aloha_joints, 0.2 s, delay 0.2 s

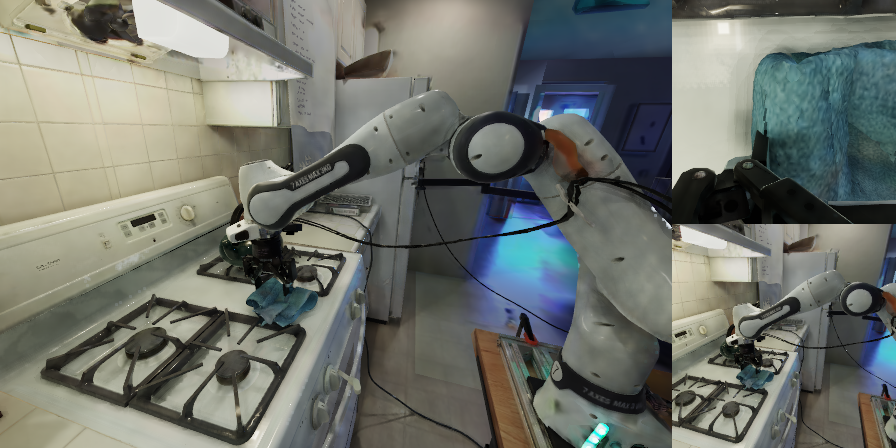R joints -4 39 3 -81 -3 117 -91, 704 -20 30, -7 -1 -100, -100 -4 7, 78. Camera 358 522 451, 29 -90 -33, -95 -32 4
[-0.064, 0.687, 0.051, -1.417, -0.048, 2.035, -1.597, 0.89]

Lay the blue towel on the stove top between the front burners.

[-0.067, 0.666, 0.054, -1.420, -0.043, 2.015, -1.600, 0.89]
